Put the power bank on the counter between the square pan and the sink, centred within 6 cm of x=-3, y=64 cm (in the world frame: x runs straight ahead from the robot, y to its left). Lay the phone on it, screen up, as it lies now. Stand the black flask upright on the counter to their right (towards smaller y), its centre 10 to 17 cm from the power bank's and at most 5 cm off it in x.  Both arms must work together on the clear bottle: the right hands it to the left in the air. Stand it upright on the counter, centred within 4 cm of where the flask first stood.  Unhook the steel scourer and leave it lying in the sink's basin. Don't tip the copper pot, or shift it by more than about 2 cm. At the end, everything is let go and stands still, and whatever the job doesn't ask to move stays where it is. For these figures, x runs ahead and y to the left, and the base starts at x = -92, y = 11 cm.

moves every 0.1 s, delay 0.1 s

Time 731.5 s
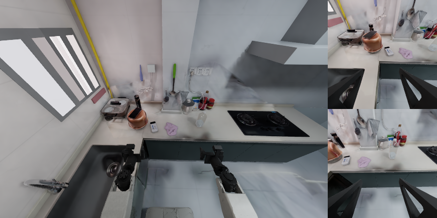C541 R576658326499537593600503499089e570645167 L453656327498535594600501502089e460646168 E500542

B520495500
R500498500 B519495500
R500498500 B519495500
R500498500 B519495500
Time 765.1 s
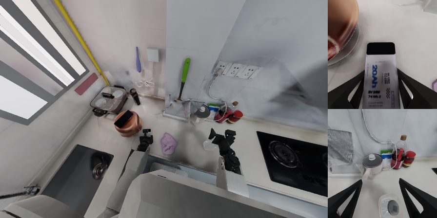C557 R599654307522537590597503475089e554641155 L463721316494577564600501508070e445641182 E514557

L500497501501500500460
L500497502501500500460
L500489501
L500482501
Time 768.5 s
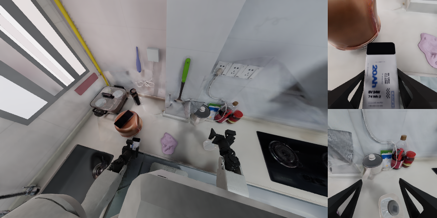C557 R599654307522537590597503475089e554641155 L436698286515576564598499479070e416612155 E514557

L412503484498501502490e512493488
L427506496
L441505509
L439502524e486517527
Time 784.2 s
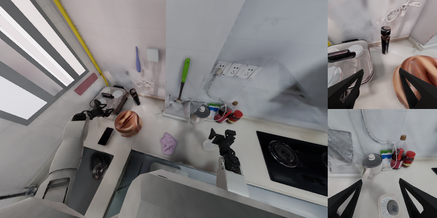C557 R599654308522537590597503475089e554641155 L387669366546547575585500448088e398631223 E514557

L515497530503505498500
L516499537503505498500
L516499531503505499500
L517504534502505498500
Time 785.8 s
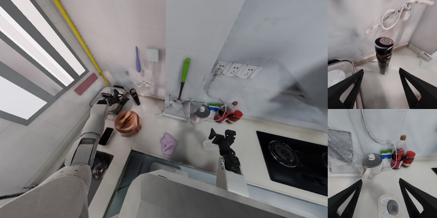C557 R599654307522537590597503475089e554641155 L408675402560538571576500435088e409630263 E514557

hold
hold
L501498500
L501498500
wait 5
L507502506500501500500
L513506511500502500500
L523509520501503499500
L528509525501503499500
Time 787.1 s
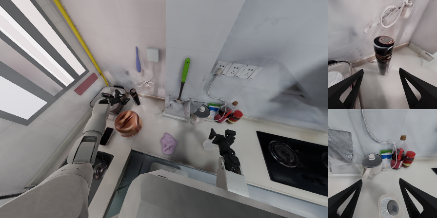C557 R599654308522537590597503475089e554641155 L412679405561538569575501434088e412629268 E514557

L527509526
L524506525
L519505522
L516505520
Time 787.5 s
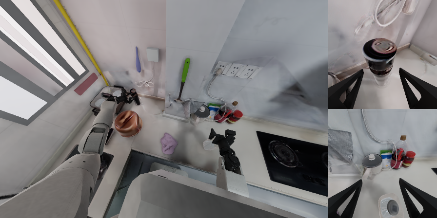C557 R599654308522537590597503475089e554641155 L422684414563538568573501432088e419626279 E514557

L513504516
L510501513
L504499507500500500460
L500498503500500500460
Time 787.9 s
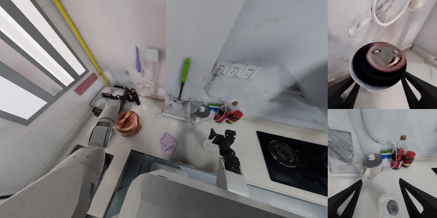C557 R599654308522537590597503475089e554641155 L426685419563537568573500432075e424624285 E514557

L499498500500500500460
L499499499500500500460
L498499499500500500460
R500498501 L498499500500500500460
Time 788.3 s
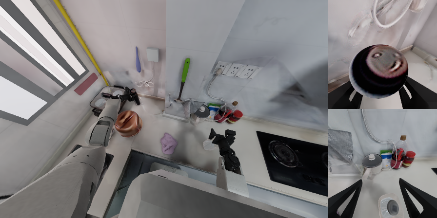C557 R599654308522537590597503475089e554641155 L426685419563537568573501432066e424623286 E514557

L499493500
L499488499
L500477499
L499469501
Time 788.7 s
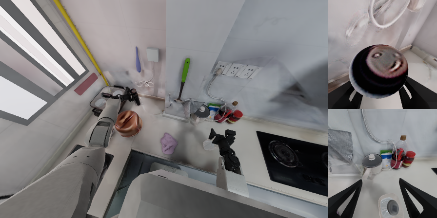C557 R599654308522537590597503475089e554641155 L428684417563540567573499431066e423625284 E514557

L496468503
L496469506
L497479505
L497489503
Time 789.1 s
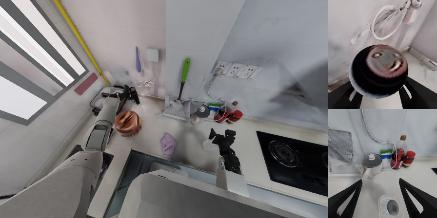C557 R599654308522537590597503475089e554641155 L427677418563539567573500431066e420626280 E514557

L498493502
L498492502
L499491503
L499490504
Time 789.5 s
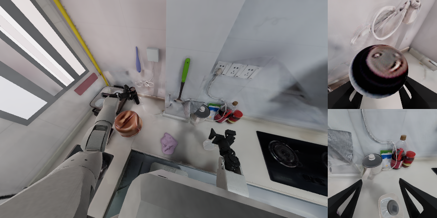C557 R599654308522537590597503475089e554641155 L427677417563539567573500431066e420626280 E514557

L498491504
L499492503
L499494502
L500497501
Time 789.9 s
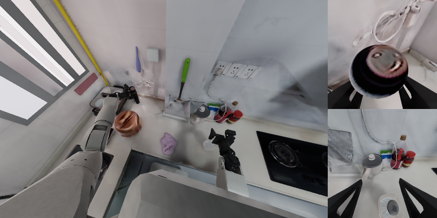C557 R599654308522537590597503475089e554641155 L427675418563538568573500432066e420626280 E514557

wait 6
L500498500
hold
hold
hold
R501499492501499500500 L497492494
R502500483502498499500 L494485490
R504504467503497499500 L485472480
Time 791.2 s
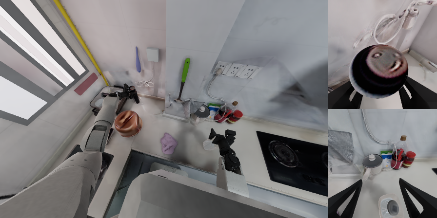C557 R599653307521535591597503476089e554640153 L427674417563538568573500432066e419627278 E514557

R505508454503496498500 L478465472
R506510441504495498500 L474459465
R503508459501497499500 L480475472
R504508454502496499500e502467459 L481475470
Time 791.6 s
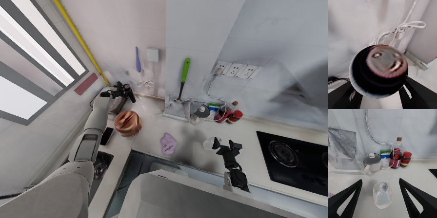C557 R602656291518529594598502480089e555632138 L419660409563537569574501432066e410629266 E514557

R501502471503497499500 L487481478
R504514460504496498500e498473471 L482476471
R502515471502497499500 L482486478
R504524461502496500500 L476477471
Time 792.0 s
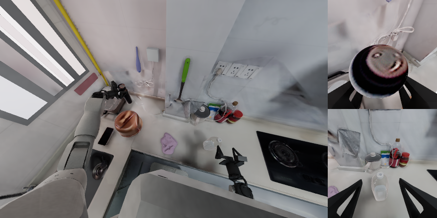C557 R602658278514523596599501486089e555624128 L413651400563537568573500432066e403629257 E514557

R503515475502498500500 L482487477
R503530478504497499500e489496499 L477483469
R501526488e486502506 L481492476
R501540486502499500500 L474487468
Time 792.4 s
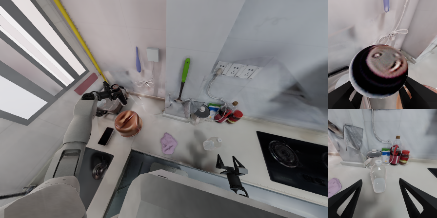C557 R603670267509519598600501491089e554619123 L404644389563537568573501432066e397627247 E514557

R501520493 L480494475
R501539494502498500500 L473491468
R500525499 L479497475
R501540499503498500500e500515519 L472494467
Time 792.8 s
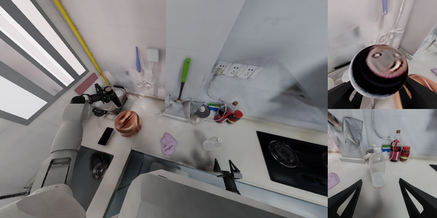C557 R604680264508516598600500492089e552622126 L396641380563537568573501432066e393626239 E514557

R500522501503499500500e496511515 L480500474
R502536502502500500500 L478498466499499500490e490492468
R500517504 L485502472e492493473
R501534501502499500500 L480499460
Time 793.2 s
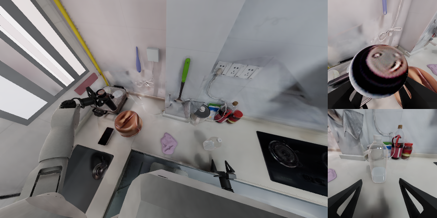C557 R604692264507512599600500493089e552627131 L388640370562537569574501433066e390624230 E514557

R499519503 L482503467
R501522516 L486504460499498500490
R502506517 L494505469
R501511526502499500500 L491504456500498499490
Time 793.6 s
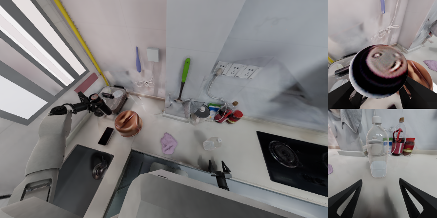C557 R604703267506511599600501494089e554632138 L381638356561537570575502434066e389623217 E514557

R500506517 L492509465
R501506515 L496506454499497500490
R501497510 L500508466498497500490
R500499512 L502507452499496499490
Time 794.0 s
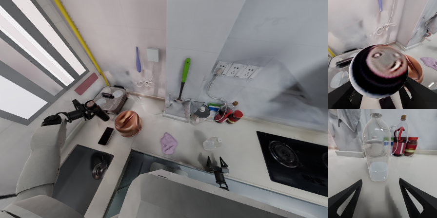C557 R604704272505509599600501495089e556635143 L379641343559538571576502436066e392624205 E514557

R499499508 L504520439498495499490
R500498506 L510519429500494499490
R501498502 L519538431497495499490
L525545436498495499490
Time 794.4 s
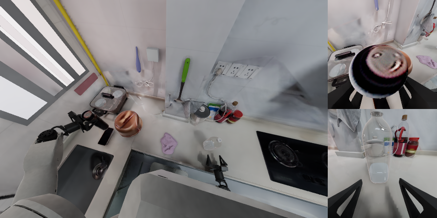C557 R604704274504509599600501495089e556636144 L383648320555538575580502440066e404625185 E514557

R500498501 L531551451499497499490e552508461
R500498501 L536555463e552512475
L532556477
R500498501e506498499 L526554485
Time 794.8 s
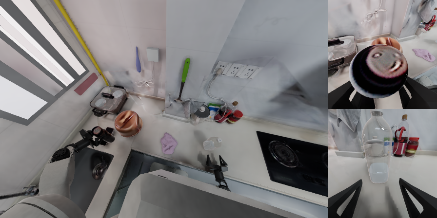C557 R604704274505509599600501495089e556636144 L394667306554538575581501442066e419628173 E514557

R500498501e506498498 L509543492
R500498499 L499532497
R501498499 L497520499e510507509
L499513500e510506507
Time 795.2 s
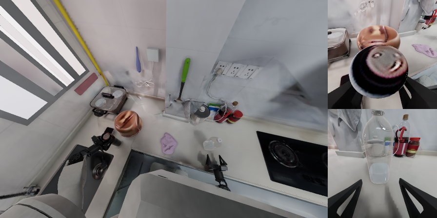C557 R603705275504509599600500496089e557636144 L399684303554538575581500442066e426632174 E514557

L501504500
L501503498
L500502496
R500498500 L500503495
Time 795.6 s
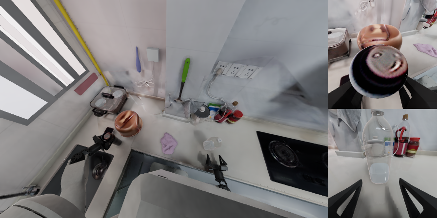C557 R603704275504509599600501496089e557636144 L399685304553537576582501442066e427634176 E514557

L500503495
L500503495
L500502496
L500501498
hold
hold
hold
hold
R501498500
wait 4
R499497508 L500498500499499500524
R497496517 L500498500499499500524
R497495529 L497493494500500500522
R496494537 L493487490501500500505
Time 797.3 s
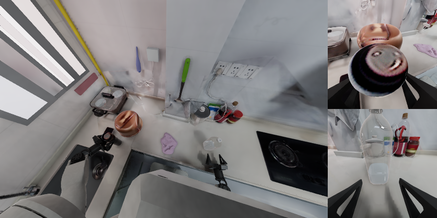C557 R604705277505510599600501495089e558637145 L399685304553537576582500443086e428633175 E514557

R498495536 L487477482
R499497533 L484471478
R500501528 L486460478499502501500e501489484
R500501527 L489452481499503501500e501490487
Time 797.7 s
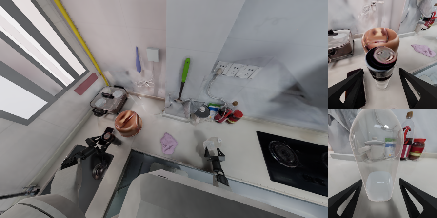C557 R603704290504509599600500496089e559641153 L393677297553537576582500443088e427630171 E514557

R499499522 L503447491501506500500
R499499518 L517450497501509500500
R499499509500500500460 L536465503500514500500
R498500504500500500460e505499501 L546477506501517500500e503505508
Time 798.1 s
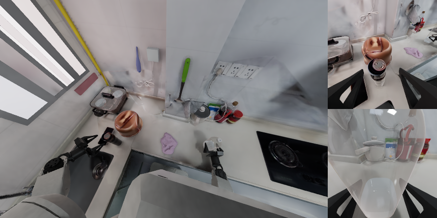C557 R604704297504509600600500496084e560644159 L396659293560537571576500436088e426627167 E514557

R498490501500500500460e504496495 L551488508501517499500e509511514
R497482500500499500460 L548490513502513499500
R499465500501499500460 L536492509501510499500
R499452500 L521493503501507500500
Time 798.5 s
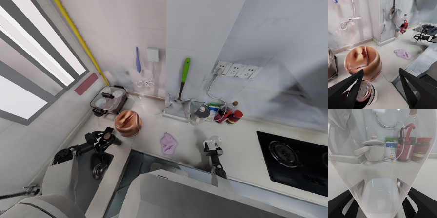C557 R603702298505511599600501495078e560643158 L415655296574535557561500421088e427630170 E514557

R500454501 L506495502500503501500
R502465501 L503496502
R501480501 L502496501e503501503
R500488501 L501496501e504502503
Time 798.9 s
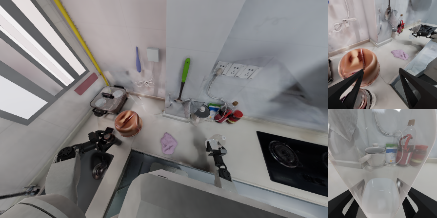C557 R603690297504511599600501496078e560641152 L418655296576536554558499418088e426630170 E514557

R501492501 L501496501
R501492501 L501497501
R501492502 L500498500
R501493501
